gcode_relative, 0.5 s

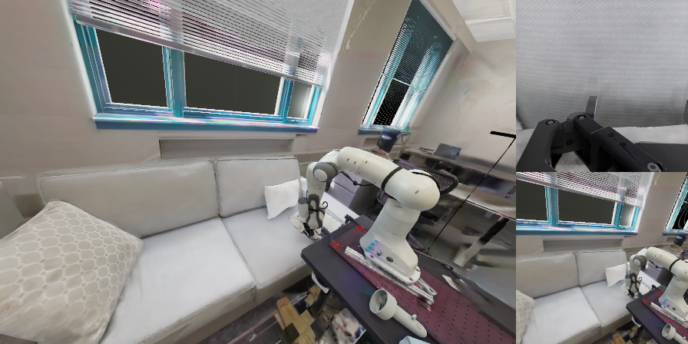R 408 -119 18, -10 -34 -94, 99 -11 -7, 100. Camera -106 819 946, 73 -53 -44, -53 -84 14

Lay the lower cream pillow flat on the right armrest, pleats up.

G91 G1 X-1.1 Y-33.9 Z-0.3 A-0.1 B0.3 C0.4 S99.7
